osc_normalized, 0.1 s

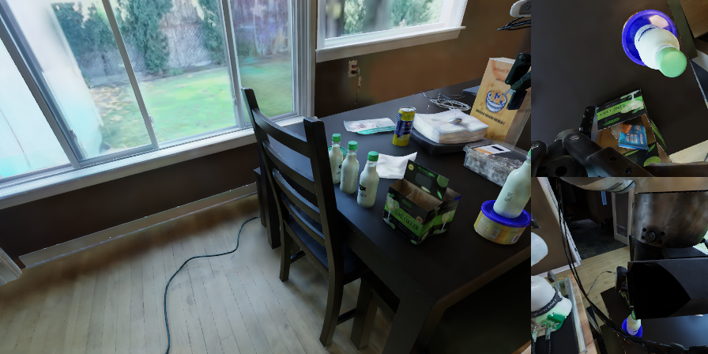R 314 -257 282, 0 0 -100, -89 46 0, 88. Camera 105 394 494, 77 -33 -54, -44 -89 -8

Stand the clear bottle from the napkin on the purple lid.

[0.002, 0.000, -0.003, 0.000, 0.000, 0.000, -1.00]
